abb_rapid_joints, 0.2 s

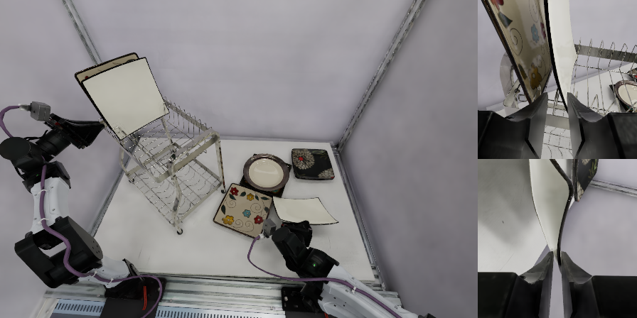R joints 50 39 23 -32 50 -50, 218 -280 136, 86 -16 -48, 47 -9 88, 9. L joints 41 85 74 43 68 -35, 386 427 424, 86 -48 16, -50 -86 9, 25. Camera -99 -57 874, 64 3 -77, 6 -100 1
T_ROB_R: MoveAbsJ [50.0,39.2,23.3,-32.3,49.8,-49.7], vmax, fine, tool0;
T_ROB_R: g_MoveTo 9.4;
T_ROB_L: MoveAbsJ [40.8,84.9,74.3,42.7,68.3,-34.8], vmax, fine, tool0;
T_ROB_L: g_MoveTo 24.6;

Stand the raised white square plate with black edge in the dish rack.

T_ROB_R: MoveAbsJ [41.4,31.2,29.6,-23.8,35.4,-68.9], vmax, fine, tool0;
T_ROB_R: g_MoveTo 0.0;
T_ROB_L: MoveAbsJ [35.4,73.5,71.0,35.3,63.5,-42.6], vmax, fine, tool0;
T_ROB_L: g_MoveTo 26.8;
